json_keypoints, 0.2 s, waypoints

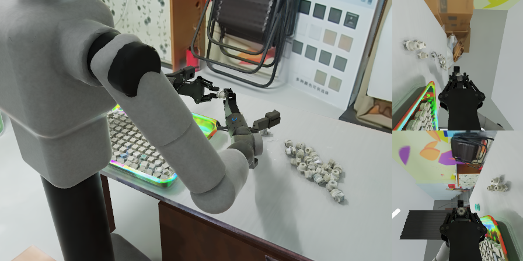R 543 -32 144, 66 75 1, 0 0 -100, 35. L 543 12 145, 40 -92 0, 0 0 100, 17. Camera -366 -699 777, 62 55 -56, 66 -75 0
{"right": {"points": [464.6, -122.8, 143.8, 543.2, -32.4, 172.0, 543.4, -32.2, 116.9]}, "left": {"points": [495.5, 121.7, 144.7, 543.3, 11.7, 163.7, 543.4, 11.6, 126.2]}}

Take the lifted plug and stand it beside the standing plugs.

{"right": {"points": [463.6, -115.6, 144.4, 541.7, -24.6, 171.2, 541.8, -24.5, 118.5]}, "left": {"points": [495.5, 121.6, 144.8, 543.4, 11.6, 156.5, 543.4, 11.5, 133.6]}}
